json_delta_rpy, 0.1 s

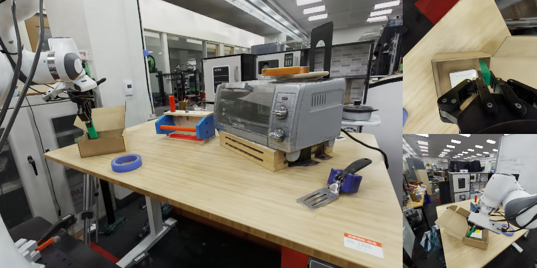R 489 456 120, 22 22 -95, 67 68 32, 15. Camera -18 -437 299, 81 51 -28, 51 -85 -7

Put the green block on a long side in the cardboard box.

{"arm": {"position": {"x": 1.3, "y": 0.9, "z": -7.2}, "rotation": {"roll": -0.1, "pitch": -0.1, "yaw": -0.1}, "grip": 0.00}}
